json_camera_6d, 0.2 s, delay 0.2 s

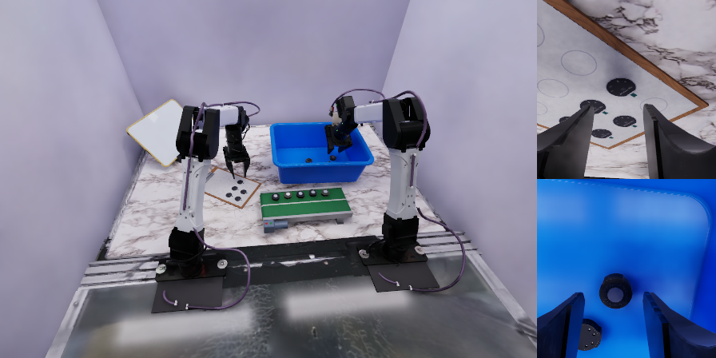R 287 -130 1106, -11 24 97, 98 -11 14, 46. L -117 -22 1005, -1 74 68, 96 -17 20, 39. Camera 710, 0 -73 -68
{"right": {"position": [0.287, -0.130, 1.106], "rotation": [-0.143, -0.965, 0.220, 0.984, -0.115, 0.135], "gripper": 0.046}, "left": {"position": [-0.117, -0.022, 1.005], "rotation": [-0.265, -0.654, 0.708, 0.964, -0.174, 0.201], "gripper": 0.039}}

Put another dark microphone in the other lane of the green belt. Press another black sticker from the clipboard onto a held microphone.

{"right": {"position": [0.288, -0.117, 1.115], "rotation": [-0.147, -0.965, 0.219, 0.983, -0.118, 0.139], "gripper": 0.046}, "left": {"position": [-0.114, -0.004, 1.016], "rotation": [-0.264, -0.647, 0.715, 0.964, -0.168, 0.204], "gripper": 0.040}}
